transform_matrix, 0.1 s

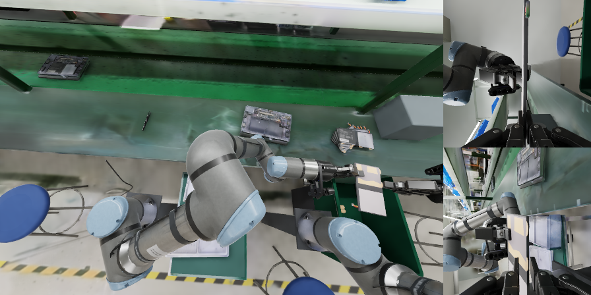R 179 -541 210, 12 94 -33, -4 -33 -94, 17. L 212 -458 203, 0 -100 -1, 0 1 -100, 6. Camera 59 36 752, 35 2 -93, 9 -100 1
right matrix: 0.992 -0.041 0.122 0.179 -0.129 -0.330 0.935 -0.541 0.002 -0.943 -0.332 0.210; gripper: 0.017
left matrix: -1.000 0.001 0.004 0.212 -0.004 0.007 -1.000 -0.458 -0.001 -1.000 -0.007 0.203; gripper: 0.006

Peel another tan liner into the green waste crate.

right matrix: 0.992 -0.039 0.122 0.180 -0.128 -0.331 0.935 -0.540 0.004 -0.943 -0.333 0.223
left matrix: -1.000 0.001 0.004 0.212 -0.004 0.006 -1.000 -0.458 -0.001 -1.000 -0.006 0.203; gripper: 0.000
